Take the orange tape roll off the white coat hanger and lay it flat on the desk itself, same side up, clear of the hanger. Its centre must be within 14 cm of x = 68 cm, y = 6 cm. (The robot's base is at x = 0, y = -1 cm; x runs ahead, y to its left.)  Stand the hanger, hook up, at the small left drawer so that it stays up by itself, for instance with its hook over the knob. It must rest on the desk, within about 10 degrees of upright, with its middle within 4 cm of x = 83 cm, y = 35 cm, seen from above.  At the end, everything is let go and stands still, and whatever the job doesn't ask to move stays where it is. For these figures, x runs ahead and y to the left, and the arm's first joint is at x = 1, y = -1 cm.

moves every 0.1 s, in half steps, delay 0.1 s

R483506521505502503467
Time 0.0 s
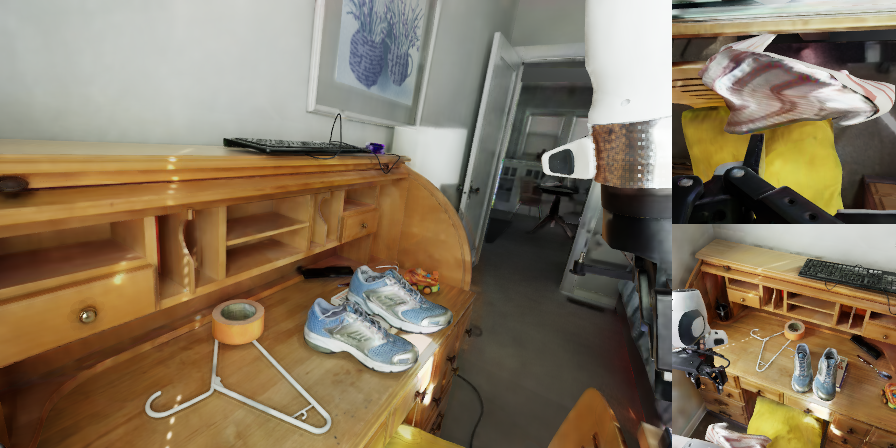C516 R575547311533595499443519420088e663453277

R463512540510504506467
R428526582519508512470
R400536612529514515480
R378544630531518517491
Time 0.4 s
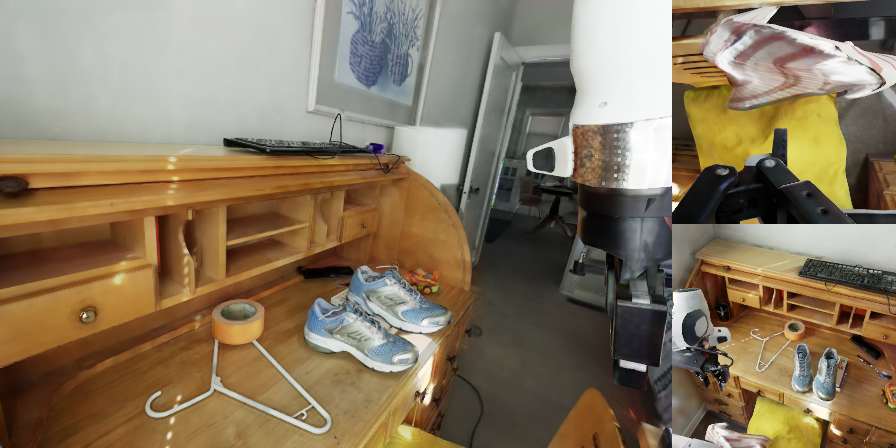C516 R569549318527596504441520422059e659451278

R365546633533518516500
R356548633532518519500
R352550631532518521500
R349552629531520523500
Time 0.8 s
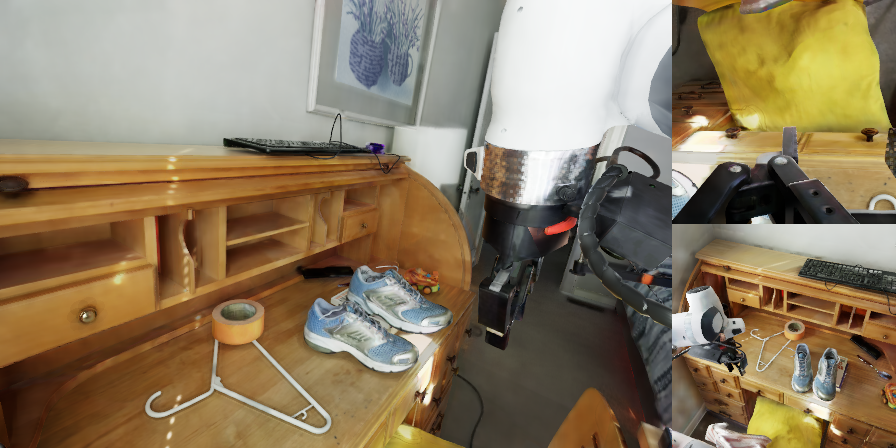C516 R551556338516597520433526431055e643447284

R349552627529520524500
R350554623527518526500
R351556620525518527500
R352558618524518529500
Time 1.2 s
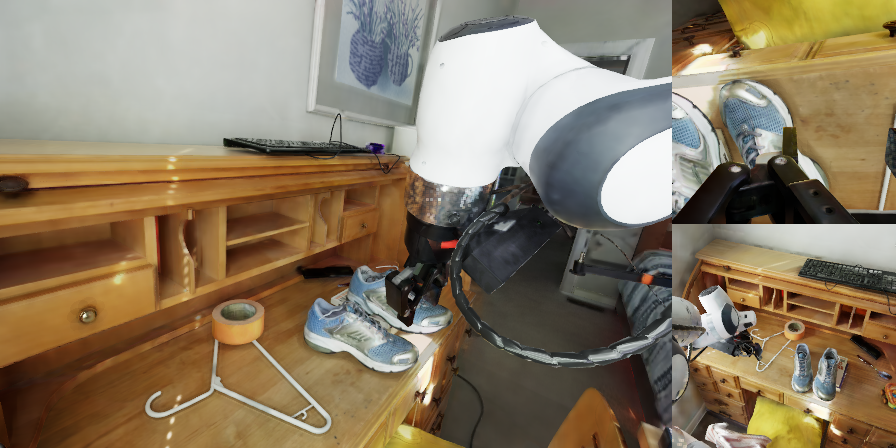C516 R531563357506593535424527441055e625446297

R354560615522516530500
R354562615520516532500
R354566617520516532500
R355570621521516534500
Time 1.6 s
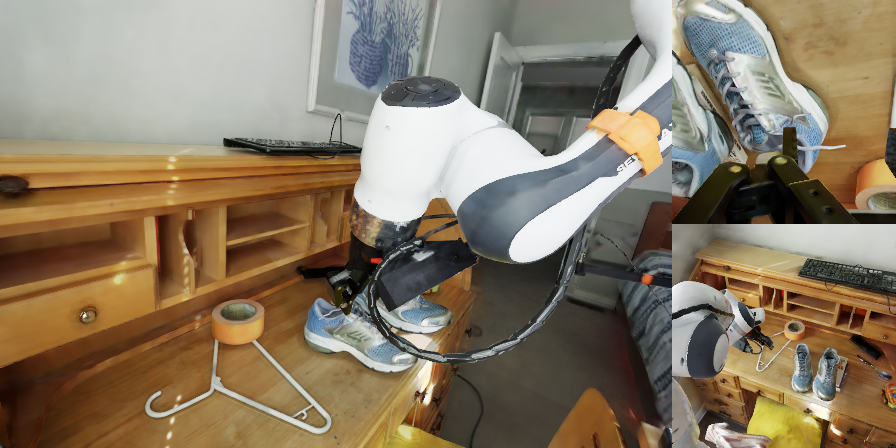C516 R512571374495588548416523450055e609451313

R355572621521514536500
R354578617521514536500
R356580615521512536500
R360584614519510534500
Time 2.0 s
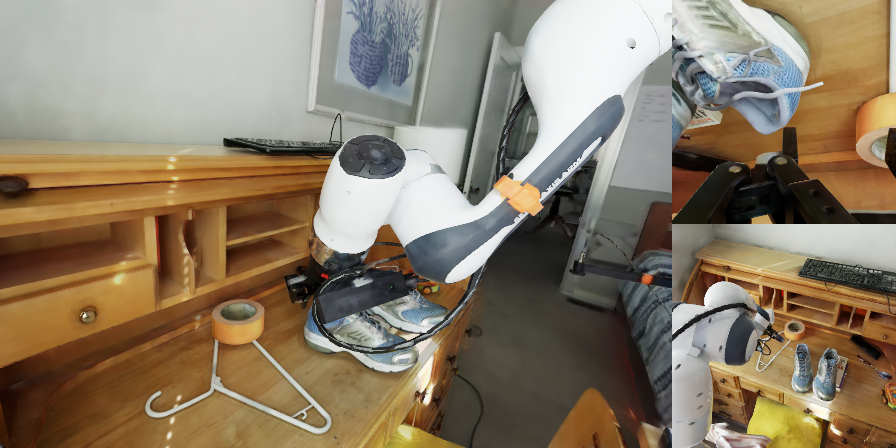C516 R495581391485580558410513458055e595462328

R364586613519510534500
R375588608515506527500
R382592602511504520500
R400580585505502513500
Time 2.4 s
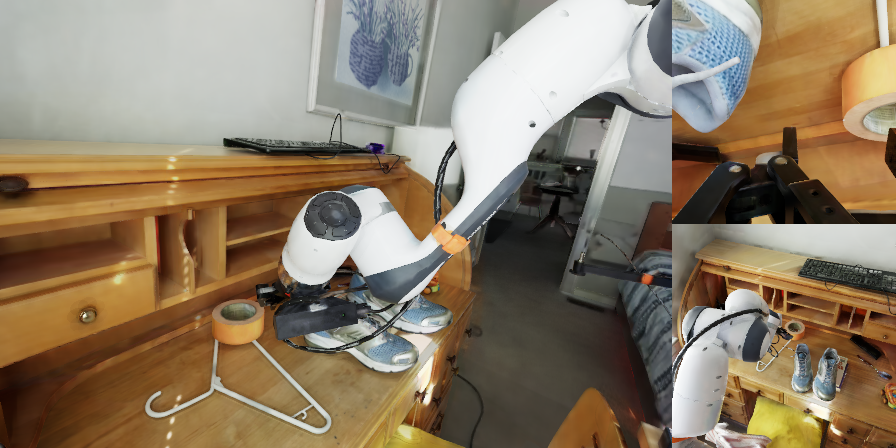C516 R479593406477572565407504464055e582477336

R416566569504500509500
R440540546504498507500
R457518527503496503500
R471502516504496501500
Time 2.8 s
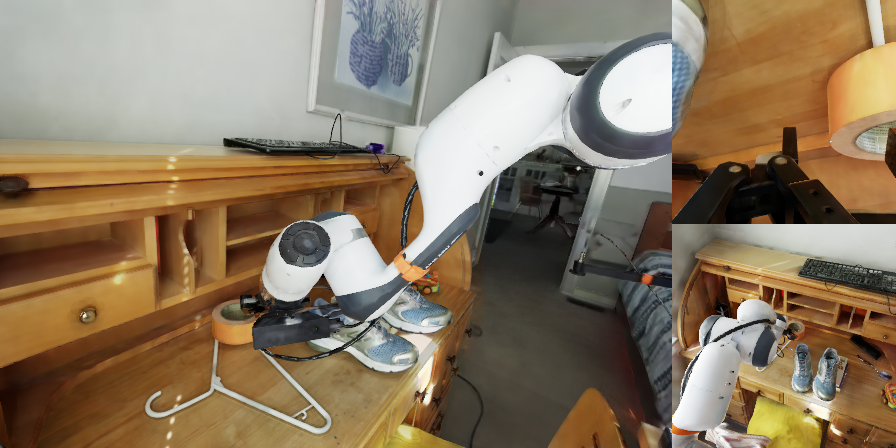C516 R470603415476571566406500466055e575491342

R480494509504496501500
R485494506
R489496507
R491500506
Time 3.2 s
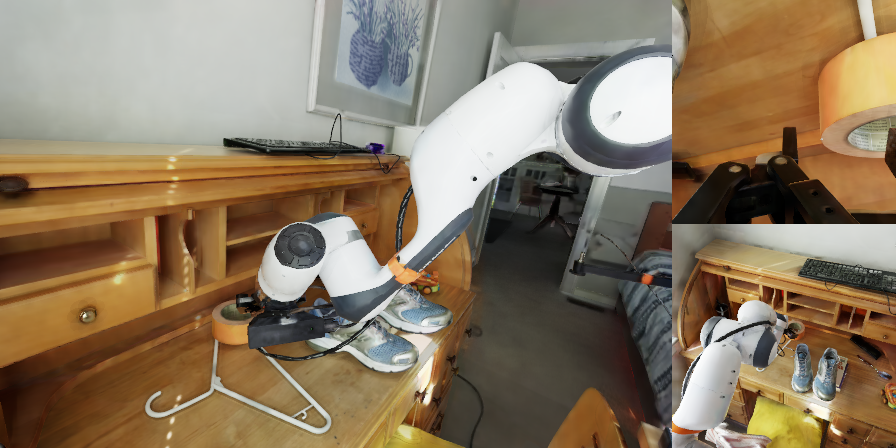C516 R468603416475570567406500465055e574494342

R495502503
R497502503
hold
hold
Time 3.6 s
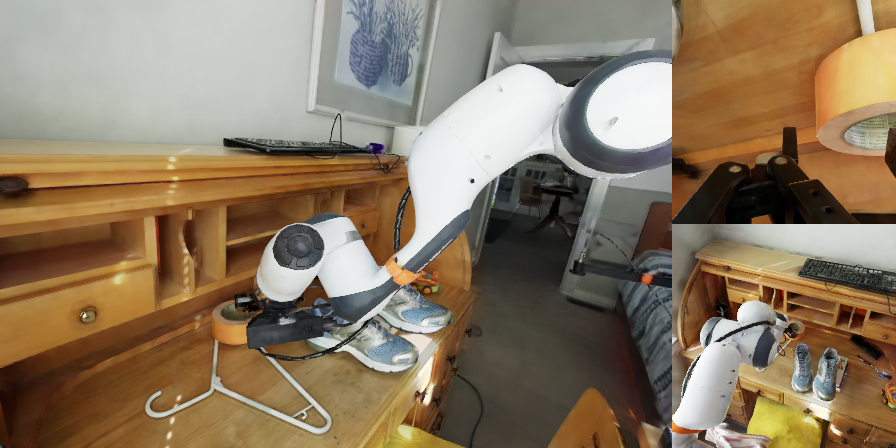C516 R467603417474569567407500464055e574495342

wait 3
R492502500500510500500
R484506502500520500500
R476524519502532500500
R469544533502540500500
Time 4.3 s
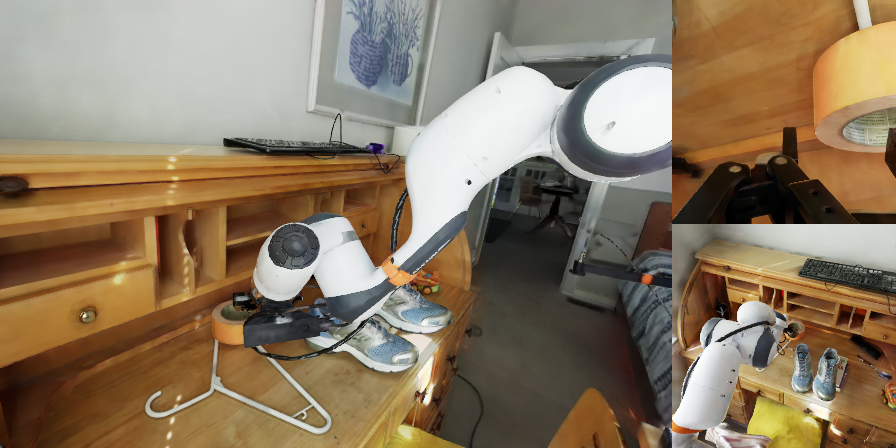C516 R466603417476569568405500468055e573497342

R471560547502532500500
R475570558500520500500
R485562555500512500500
R492548550498510500500
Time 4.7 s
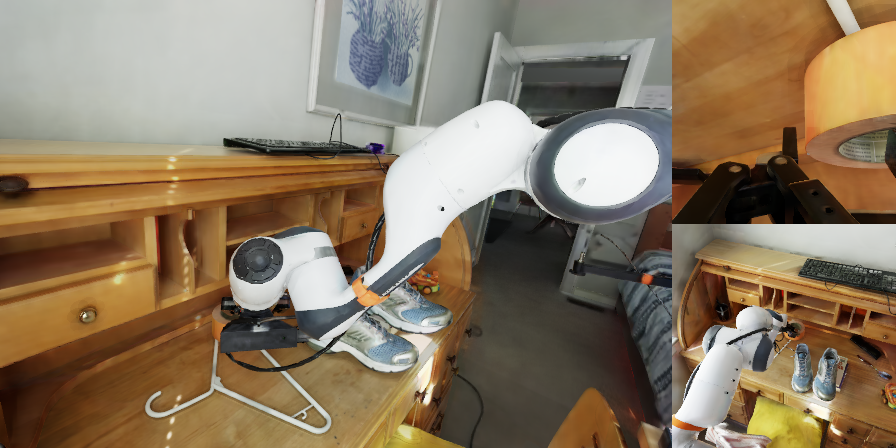C516 R462610422485568572402500479055e568508341

R499526535498508499500
R499510521498508499500
R501502512498506499460
R506500507498506499460
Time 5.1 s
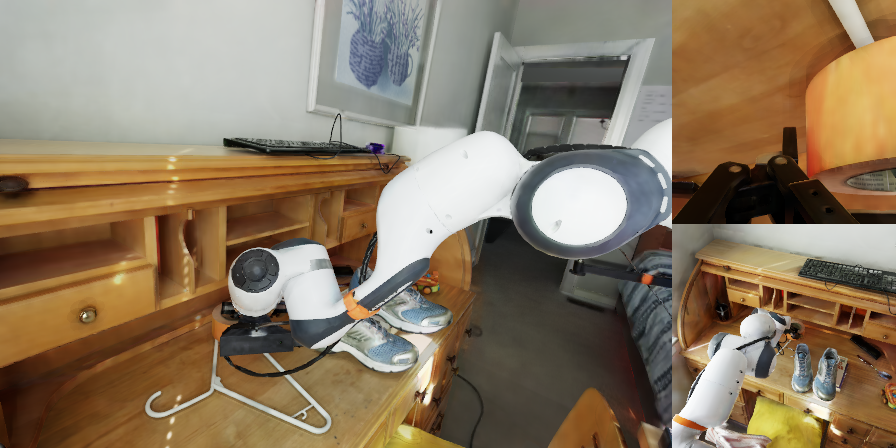C516 R461614427485567573402500480053e567516342

R509502504498506499460
R509504502497506497460
R508506500496506499469
R508506500498504499469
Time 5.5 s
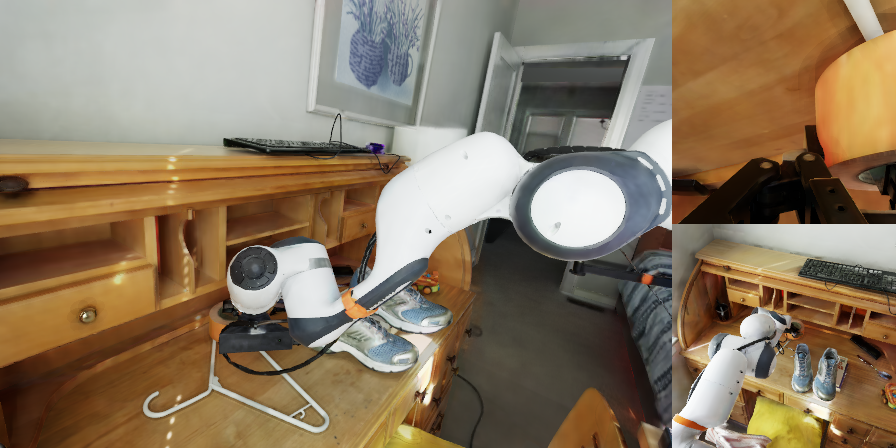C516 R460613427486567573402500481031e567517343

R506506500498502499469
R507506502
R507494494
R509484485
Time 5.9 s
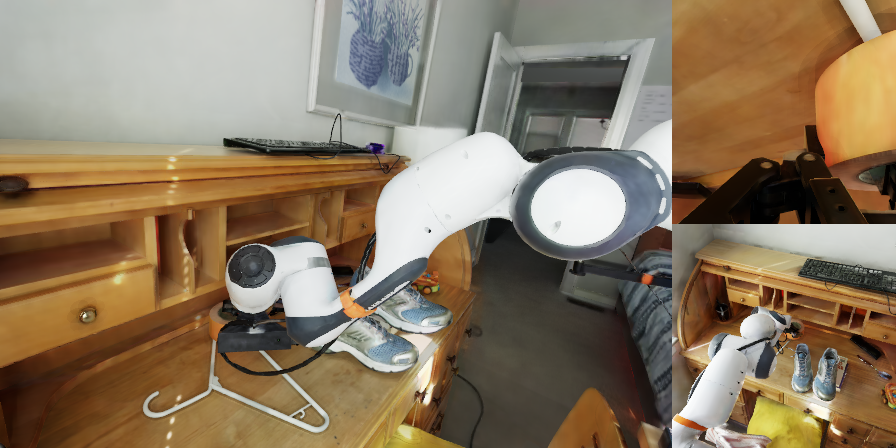C516 R461613427487568572402499482031e567517343

R514470457
R519456429
R523452420
R524454417502502500472
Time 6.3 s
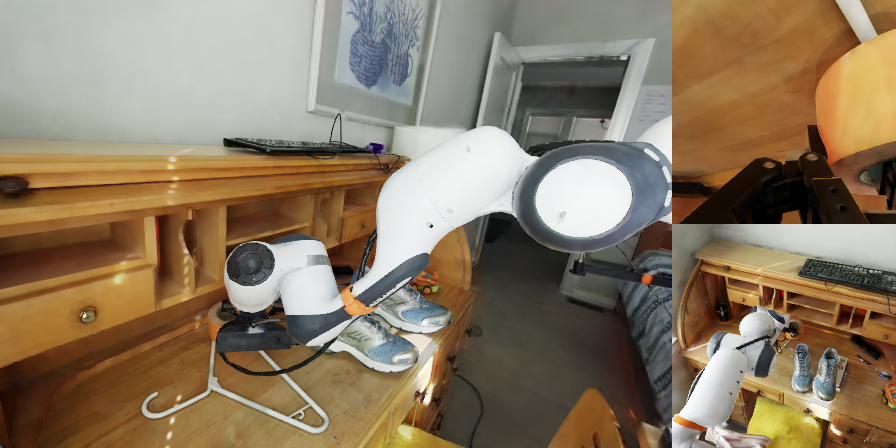C516 R461612424487569571402500482028e567514342

R526460440502502501472
R524464463504502501473
R521462484505502503490
R517462494505502505490
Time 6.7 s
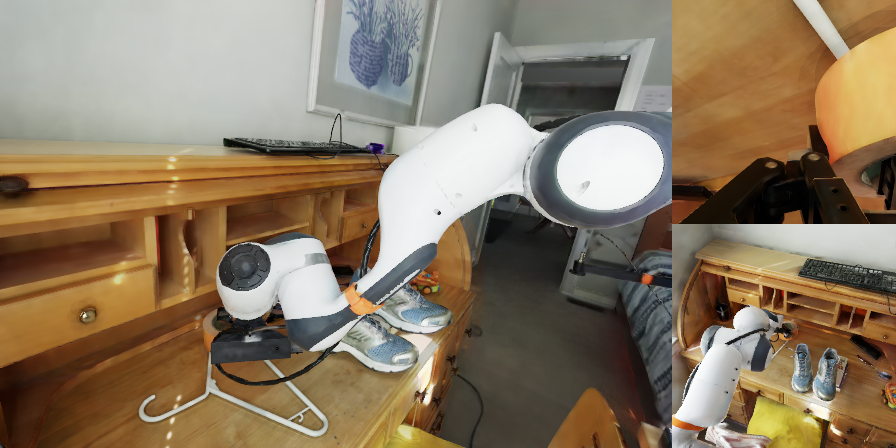C516 R462611415488570570402502482027e567508339

R514464497505502505490
R512464499505502505490
R510466498505502505490
R509476496
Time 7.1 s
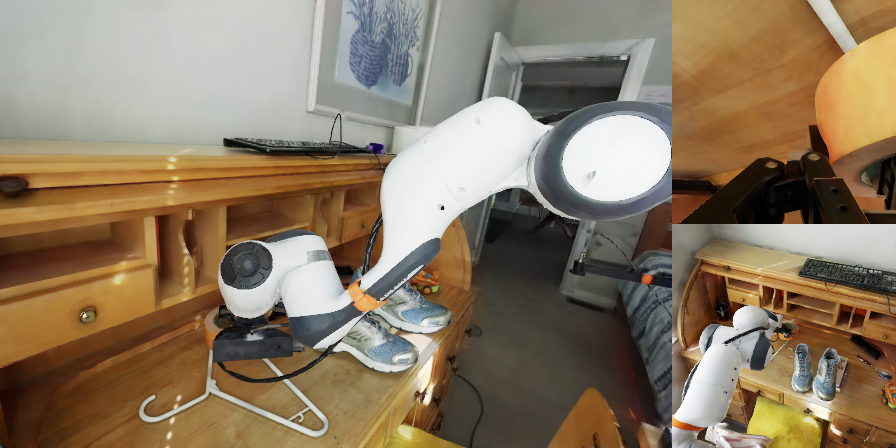C516 R463609416488569571402501483027e567505339

R506488492
R504500491
R500506494
R495508497
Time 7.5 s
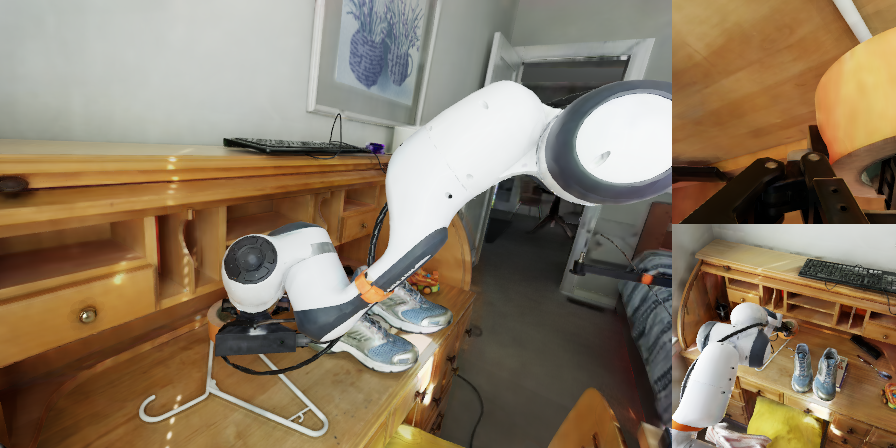C516 R464606415488568572401501484027e568501338

R494506500
R492504502
R493502504
R493502504
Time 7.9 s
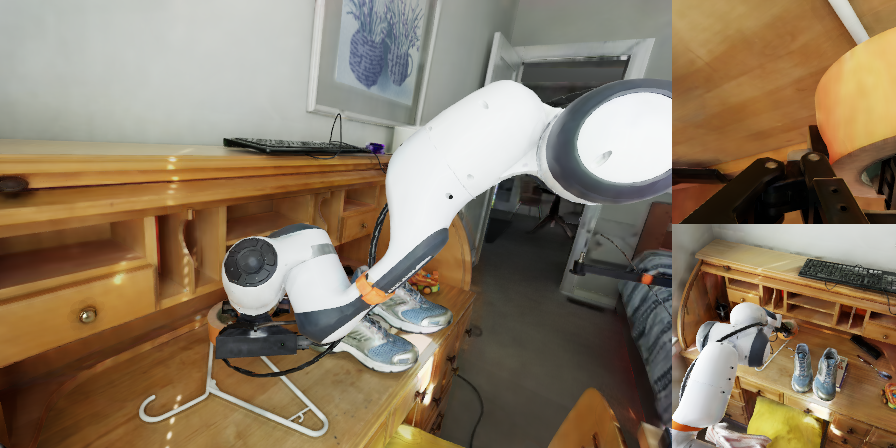C516 R465606415488568572401501483027e568501338

R495502503
R495502503
R495502503
R495502503
R495502503
R495504503
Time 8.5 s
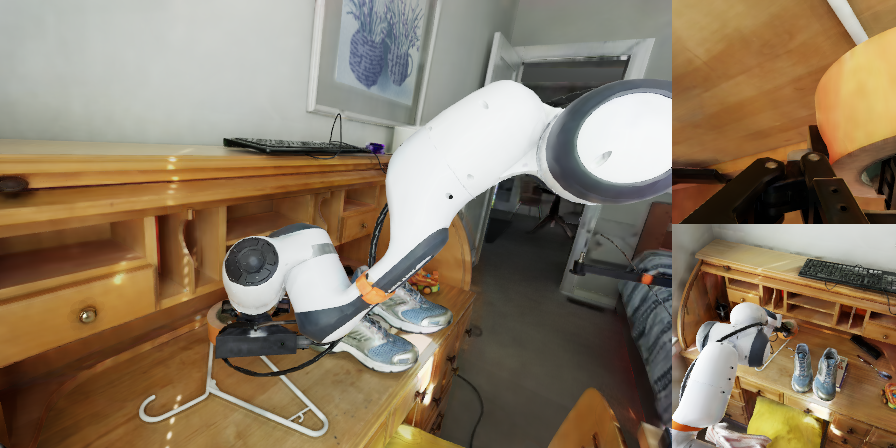C516 R464606415488568572401500483027e568501338

R496504501
R498506500
R498504500
hold
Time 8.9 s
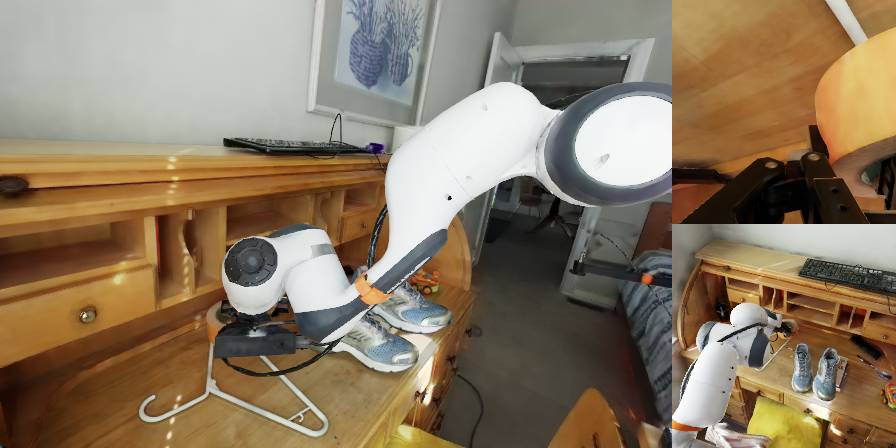C516 R464607415488568572401500483027e568502338

hold
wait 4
R509502479
R519502460498502499490
R544502421498504500490
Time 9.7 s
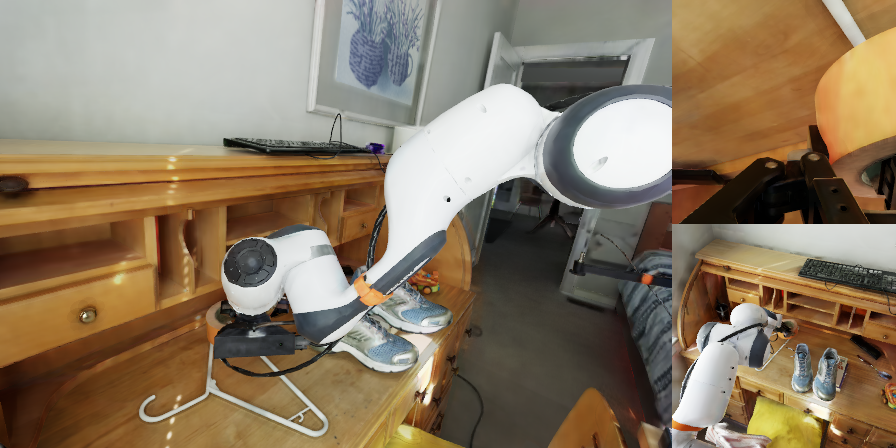C516 R464607415488568572401500483027e568502337

R570498387498508500490
R598486368498510500490
R624474363498514500490
R648460378500516500490
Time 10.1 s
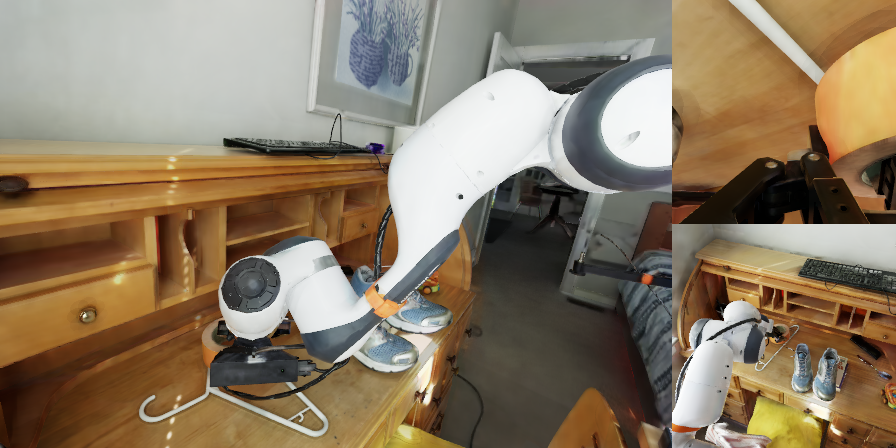C516 R467611400487570570401499483027e568496333

R668454389502520500490
R685452408502520500490
R694452420502522500490
R702456443502522500490
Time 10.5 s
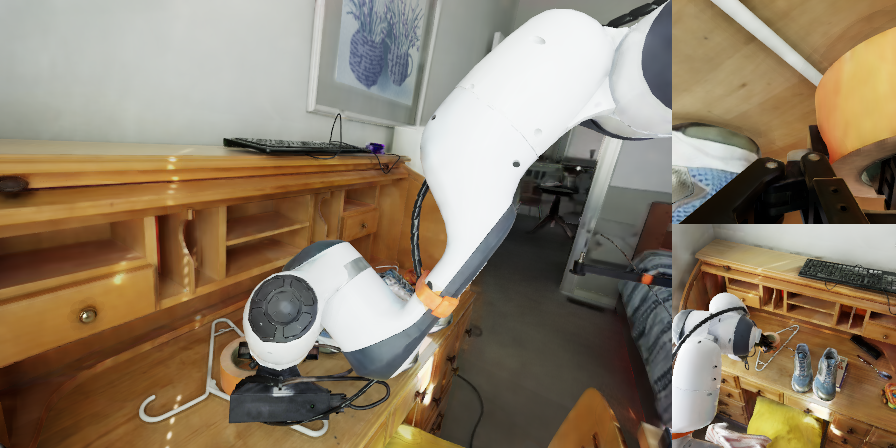C516 R484609383491572569401498490027e573481327

R706460458502524501490
R702474484500526502490
R696488502500526502490
R661502515499522504490
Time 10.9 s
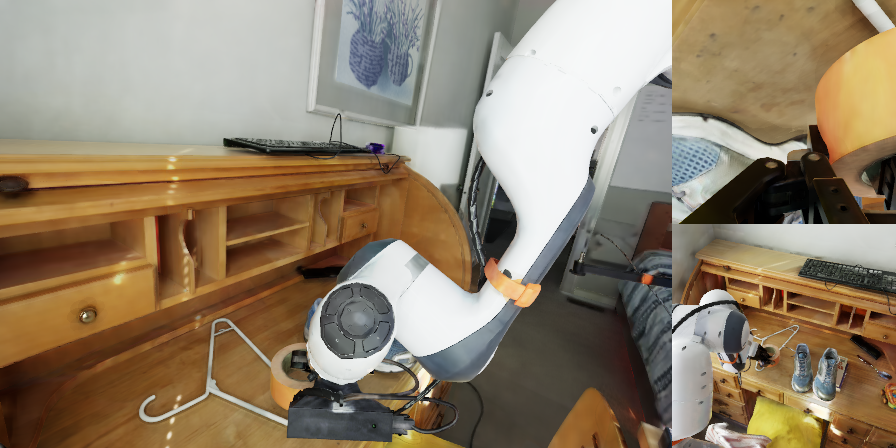C516 R509608378499573569400499500027e581470323

R629514521499518504490
R589516517499512504490
R563514511499508504490
R541514506499506504490
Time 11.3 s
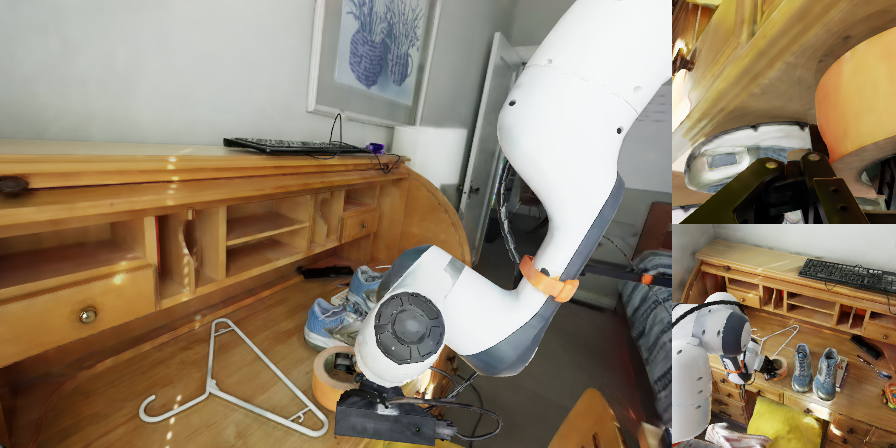C516 R525612382504573568400499507027e585467324

R532516502499504504490
R525516500
R522516498
R520510499
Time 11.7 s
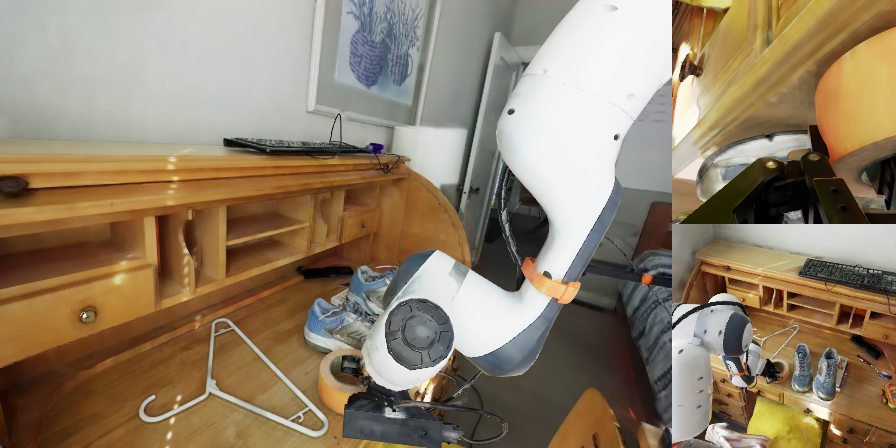C516 R528614383504573568400499508027e585468325

R518506499
R518506499
R518506499
R518506498
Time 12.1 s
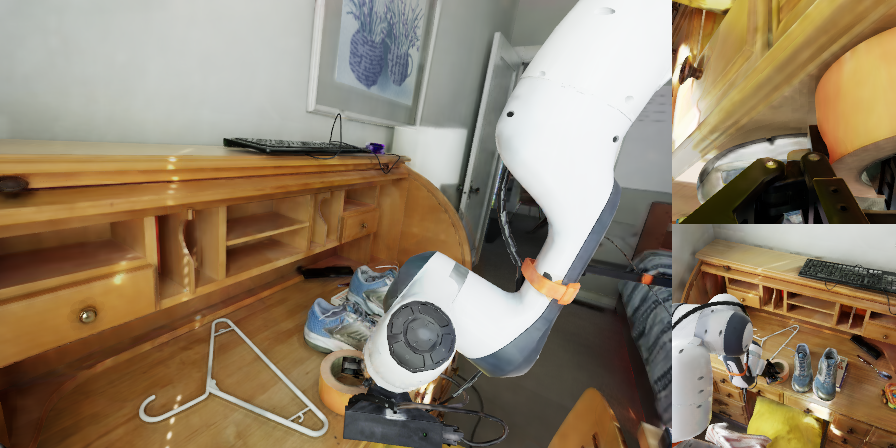C516 R528614383504573568400498508027e585468325

R518504498
R516504498
R516504500
R516504500
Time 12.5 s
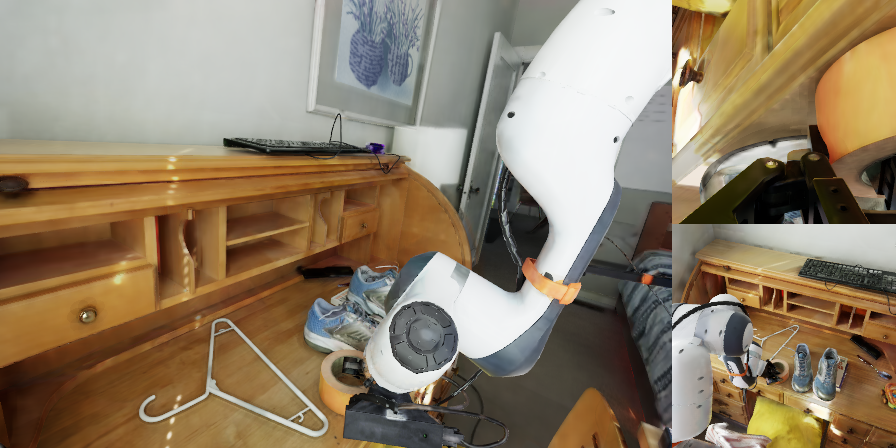C516 R528615383503573568400496509027e585468325

R516504500
R514504498
R512502499
R508502498
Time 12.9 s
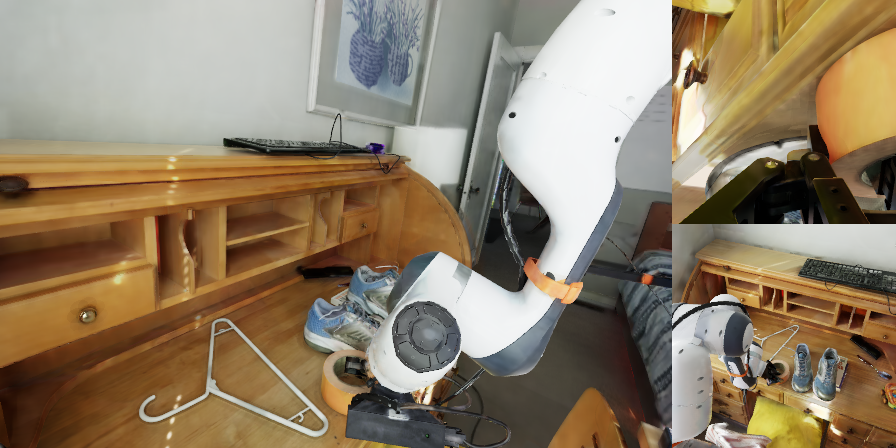C516 R529615383504573568401496509027e585468325

R503502497
hold
hold
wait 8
R501502498500500498525
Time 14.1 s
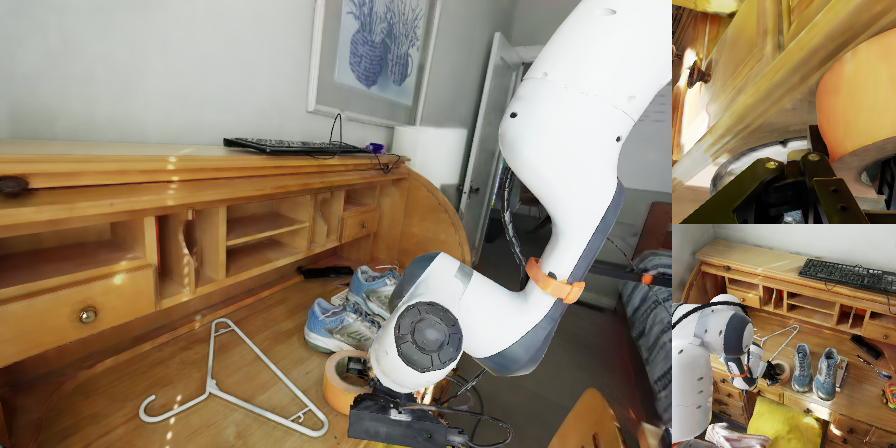C516 R530615383504573568401496510027e586467325

R501502498500500498525
R501502498500500498525
R494500500500500500517
R486482485500500502508
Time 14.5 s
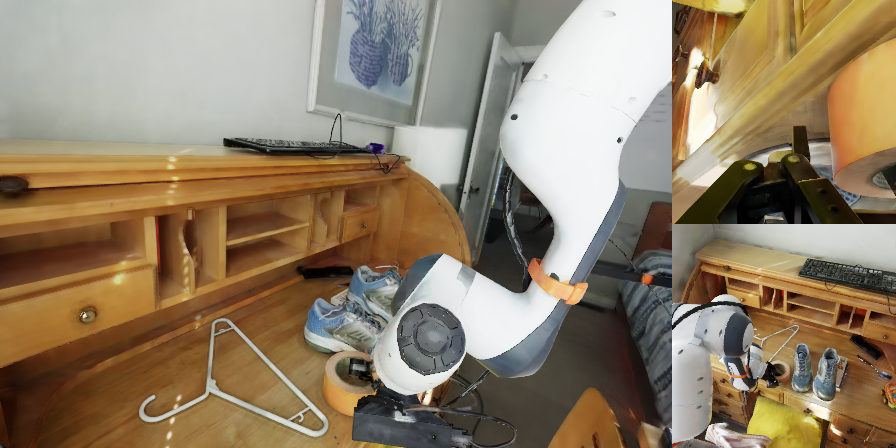C516 R532616383505573568400498509048e586467326

R480466472
R472442454499488494500
R464418441497476486500
R451412453494448467500
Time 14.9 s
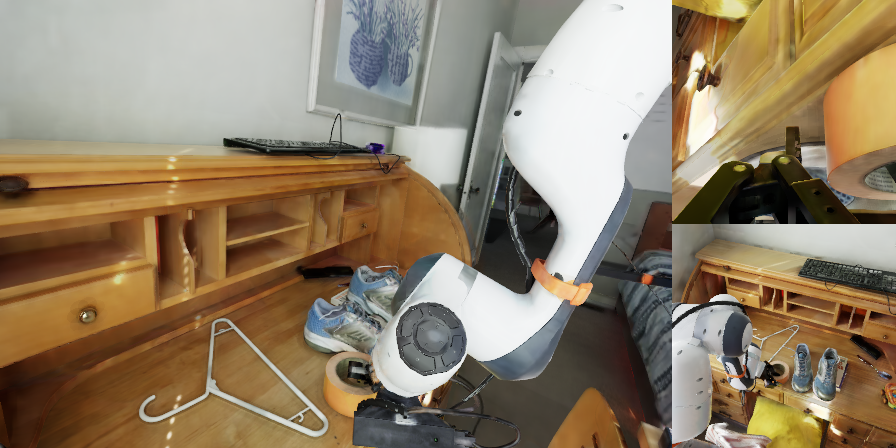C516 R531614379505574567400501506052e587466324

R440412468490426453500
R436424483490410443478
R436438491487402439478
R433450496489396439481
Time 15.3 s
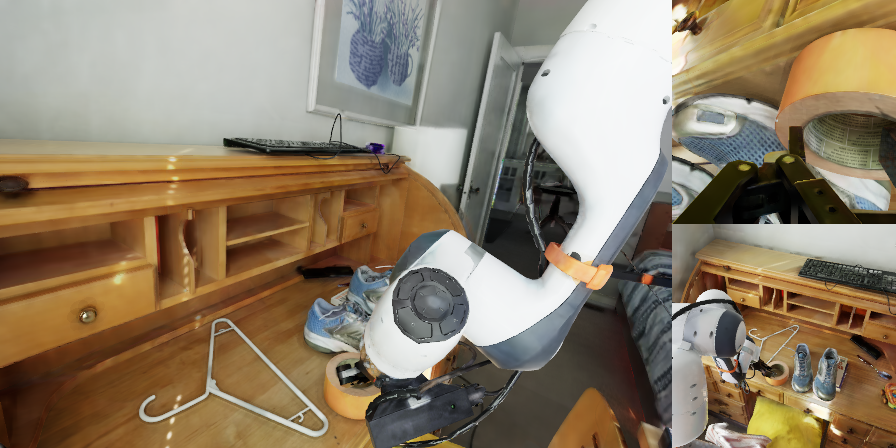C516 R524605374500577564409526469043e591461321

R430458499489392439492
R428462500491388440500
R425466498493386442500
R425468498496382443500
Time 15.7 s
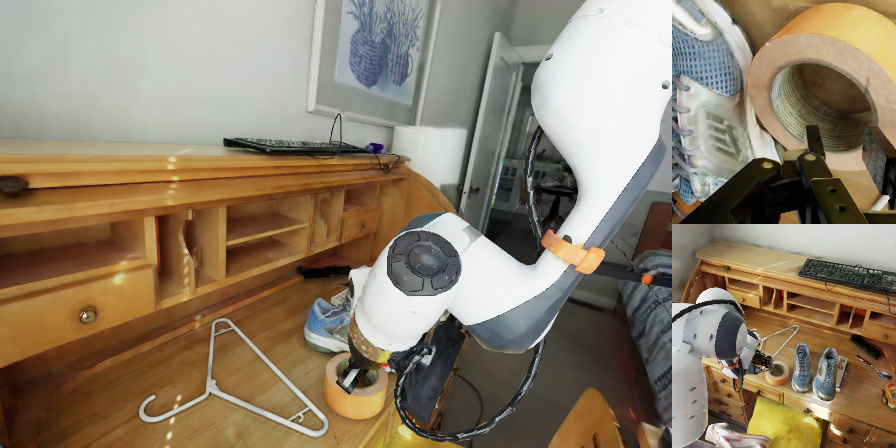C516 R517602372494582557452547426030e593460322

R423472499497380447500
R423478499499378449500
R422484501502376450500
R418490502505376453500
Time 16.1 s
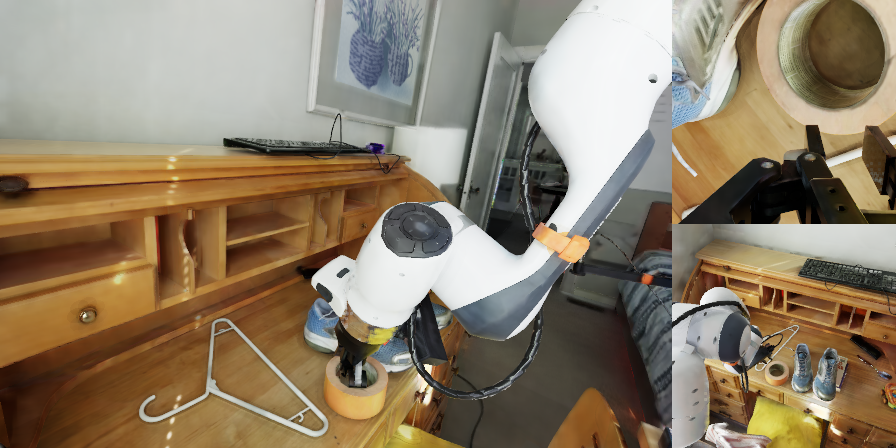C516 R509599371487586549516550415030e594460324

R416496501505374455500
R412500502508372459500
R410502502511372462500
R408502503512370466500
